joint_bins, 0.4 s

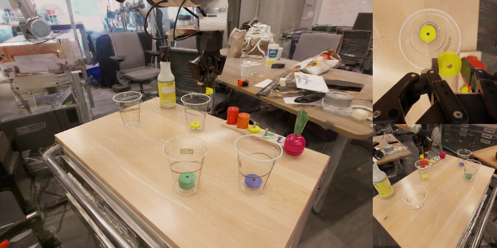R joints 8 34 -5 -83 5 119 95, 714 50 144, 0 3 -100, 100 -7 0, 36. Camera 216 -332 355, 64 61 -47, 68 -73 -2

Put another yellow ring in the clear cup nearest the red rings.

132 125 128 120 128 133 133 75
